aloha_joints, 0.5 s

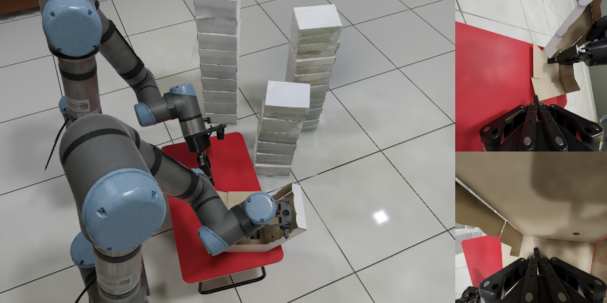R joints -78 -103 -139 -17 109 31, 427 -206 15, 11 36 -93, -27 -89 -37, 1. L joints -86 -101 -149 -20 44 14, 337 -53 39, 6 -71 -70, -21 -69 69, 0. Camera 189 -703 1088, 18 57 -80, 95 -31 0
[-1.501, -1.755, -2.605, -0.342, 0.776, 0.247, 0.00, -1.362, -1.794, -2.428, -0.295, 1.905, 0.535, 0.01]

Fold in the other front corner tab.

[-1.492, -1.745, -2.618, -0.353, 0.785, 0.273, 0.00, -1.362, -1.794, -2.428, -0.295, 1.905, 0.535, 0.00]
